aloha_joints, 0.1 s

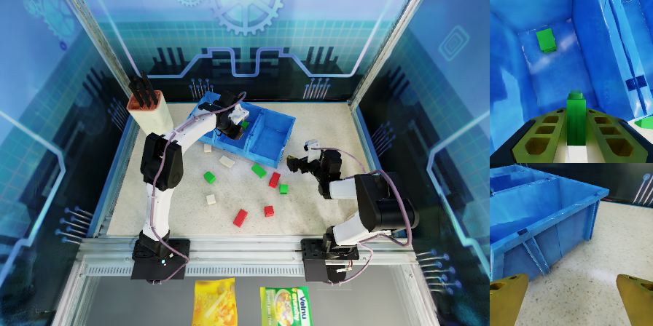R joints 3 90 21 44 -20 -7, 369 -229 85, 83 38 -41, 40 -92 -4, 97. L joints -27 125 108 -46 7 9, 459 41 111, 33 -30 -89, -64 -77 2, 15. Camera -113 2 847, 50 0 -87, 0 -100 0
[-0.478, 2.187, 1.878, -0.796, 0.118, 0.160, 0.16, 0.053, 1.566, 0.361, 0.764, -0.342, -0.120, 1.00]

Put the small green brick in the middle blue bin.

[-0.486, 2.433, 2.095, -0.750, -0.030, -0.092, 0.00, 0.053, 1.566, 0.361, 0.764, -0.342, -0.120, 1.00]
